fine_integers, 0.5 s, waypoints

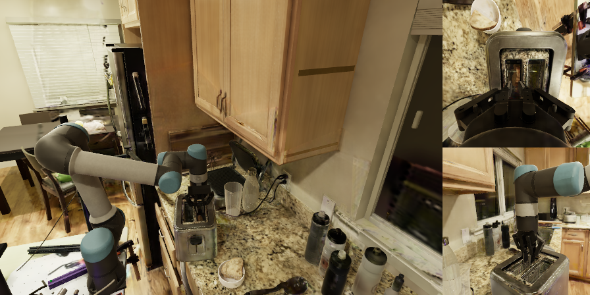R 424 2 205, 0 0 -100, -95 32 0, 19. Camera 127 -846 919, 39 82 -42, 90 -43 0
42411,190,20488,18298,-25537,4,1894

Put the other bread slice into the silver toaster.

42356,212,24726,18290,-25547,7,1911
